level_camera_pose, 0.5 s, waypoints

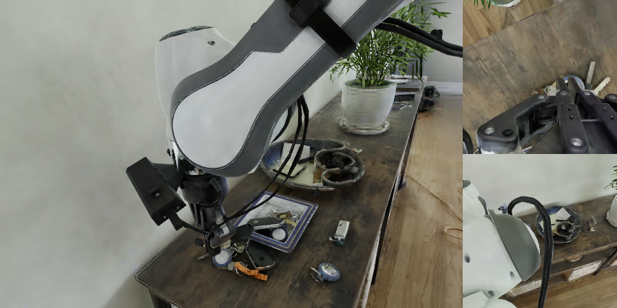R -63 365 374, -2 100 0, -51 -1 86, 7. Camera 427, -4 45 89, 100 8 0
R484591344498600500449499586007

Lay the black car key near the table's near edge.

R503590322500600500411500546000
